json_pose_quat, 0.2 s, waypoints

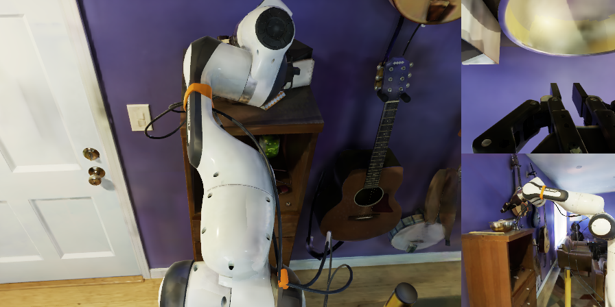R 709 -39 754, 85 14 -50, -17 98 -2, 20. Camera -188 0 1212, 73 -2 -69, -1 -100 1
{"arm": {"position": [0.709, -0.039, 0.754], "rotation": [0.497, -0.080, 0.864, 0.033], "gripper": 0.020}}

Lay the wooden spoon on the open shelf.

{"arm": {"position": [0.659, -0.005, 0.741], "rotation": [0.479, -0.050, 0.876, 0.025]}}
